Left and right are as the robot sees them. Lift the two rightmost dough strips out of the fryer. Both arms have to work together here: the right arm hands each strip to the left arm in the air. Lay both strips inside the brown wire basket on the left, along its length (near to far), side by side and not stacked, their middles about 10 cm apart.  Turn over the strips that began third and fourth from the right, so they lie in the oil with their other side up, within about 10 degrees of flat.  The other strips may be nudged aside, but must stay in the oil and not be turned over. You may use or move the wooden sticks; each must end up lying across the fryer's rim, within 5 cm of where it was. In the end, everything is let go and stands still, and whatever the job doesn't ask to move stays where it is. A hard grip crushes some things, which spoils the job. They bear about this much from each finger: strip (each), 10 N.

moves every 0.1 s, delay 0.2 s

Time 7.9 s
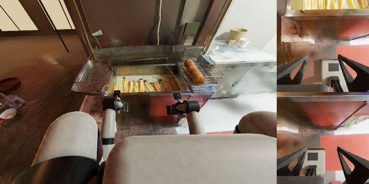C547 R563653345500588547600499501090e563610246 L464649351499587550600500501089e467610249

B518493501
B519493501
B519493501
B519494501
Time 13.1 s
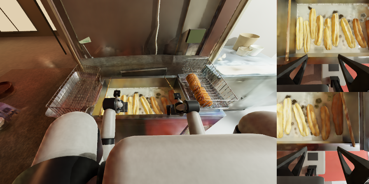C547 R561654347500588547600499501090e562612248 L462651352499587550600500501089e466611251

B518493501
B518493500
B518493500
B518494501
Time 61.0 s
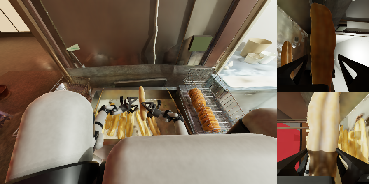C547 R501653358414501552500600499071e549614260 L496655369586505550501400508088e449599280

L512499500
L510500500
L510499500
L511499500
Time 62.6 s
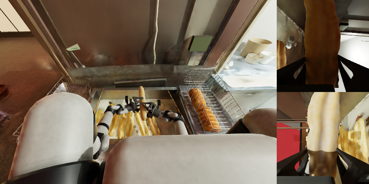C547 R501654358414501552501600499071e549614260 L505655370586504551500400508077e454602279

L501501499500500500495
L501501499500500500495
L501501499500500500495
L501501499500500500509
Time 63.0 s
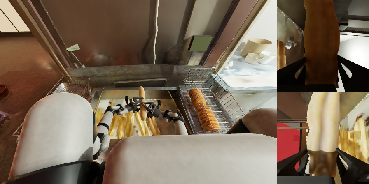C547 R501654358414501552501600499071e549614260 L505655370586504551500400508075e454602278

hold
hold
hold
hold
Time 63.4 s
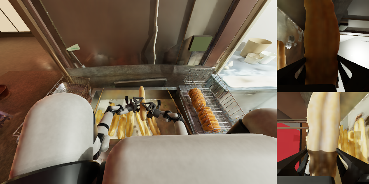C547 R501654357414501552501600498071e548614260 L505655369586504551500400508075e454602278

R500500500500500500520
R500500500500500500520
R500500500500500500512
L498498503
L498497503
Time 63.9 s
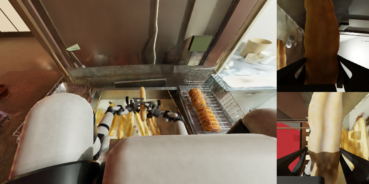C547 R501654358415501552500600499089e549614259 L506656369586504550500400509075e454602278

L498498502
R513501493 L485497502
R525501486 L470496503501500501500
R532502500500497500500 L460491505501500507500
R530507516499495499500 L458489504501499513500
R527501529500494498500 L466484503502500513500
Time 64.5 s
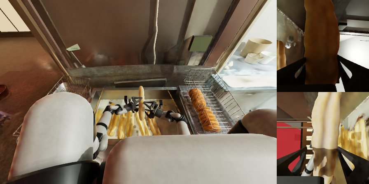C547 R506652356414499551499600500090e551614260 L501654369586505550501400508075e451601278

R524495531502495498500 L469485501501500513500
R521498526501496498500 L467488500500500514500
R518502520500496498500 L466487501501499513500
R511503511500498498500 L467485502501500513500
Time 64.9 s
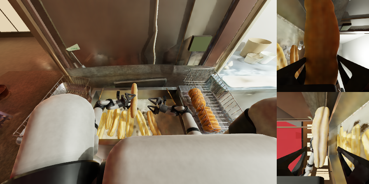C547 R514652364411498545498600500090e560610272 L489648371584518550518402505075e445600274

R505502504 L467485501501500513500
R502501501 L467485502501500512500
R501503499 L467483503502500512500
R501503499 L467484502501500514500e489493499
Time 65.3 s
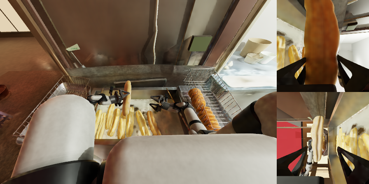C547 R518652369410499543499600499090e565605281 L476642372579533551536407504075e439598271

R502503499 L468481505502500513500e490493500
R501503499 L468481505503500513500
R501502499 L466483502502500514500
L464485502501500515500
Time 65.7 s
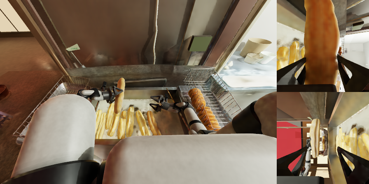C547 R518652369410499543499600499090e565605281 L463636373572546552552415503075e434596271

L465485502502500515500
L464485501502500515500
L464487500502500514500
L463489499501500513500
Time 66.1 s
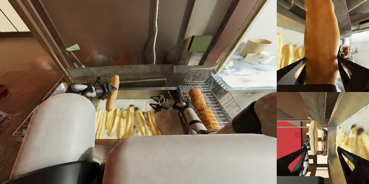C547 R518652369410500543499600500090e565605280 L450630373562558553568427500075e428591270

L463488497500500511500
L461487497500500511500
L460488497501500511500
L460490495500500509500
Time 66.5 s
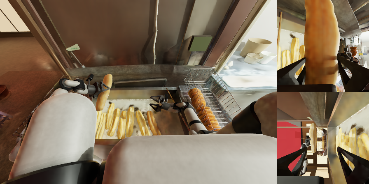C547 R518652369410500543499600499090e565605280 L438627372553566553578438500075e423586269

L459491494499499509500
L471493496500499506500
L471494495500499506500
L466496492499500507500
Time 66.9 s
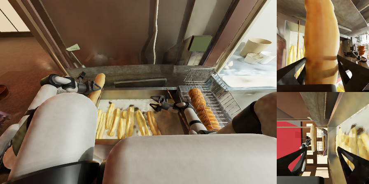C547 R518652369410500543499600500090e565605280 L424623370544573553585448500075e418579268

L457496491499499509500e485477492
L468497493500499507500
L470499492499499507500
L467501490499500507500
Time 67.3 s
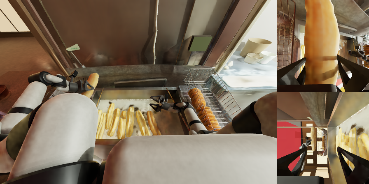C547 R518652369410500543499600500090e565605280 L411620368536577553590457500075e413572266

L459499489499499509500
L469498492499499506500
L471497492499499506500
L466497491499500507500
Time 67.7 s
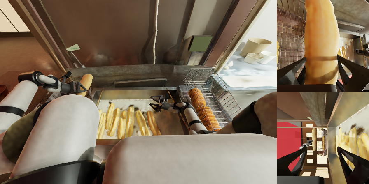C547 R518652369410500543499600500090e565605280 L400620364530580552594465501075e410566263

L458498489499499509500
L469498492500499507500
L473499491499500506500
L468498490499500506500
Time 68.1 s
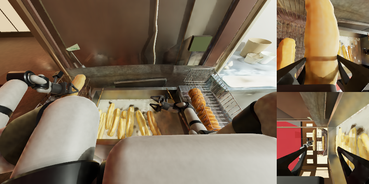C547 R518652369410500543499600500090e565605280 L388619361522583552596474501075e408561262

L464497490499499508500
L471497492499499506500
L483499495499500503500
L485500495499500503500
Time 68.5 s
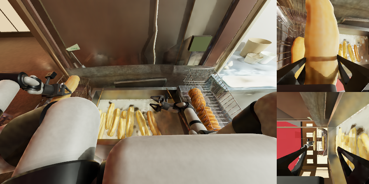C547 R518652369410500543499600500090e565605280 L378618358516584551598481502075e407558261

L485495498501500504500
L482494497501499504500
L485496496500499503500
L487499496
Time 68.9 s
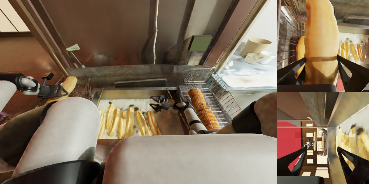C547 R518652369410500543499600500090e565605280 L373618357513585551599484501075e407556261

L488499497499500503500
L488497497500500503500
L490495499
L490496498500500502500
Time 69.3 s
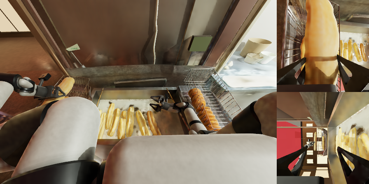C547 R518652369410500543499600500090e565605280 L369619355510586550599487502075e407555261

L492498498
L495497500
L496496501
L497497501
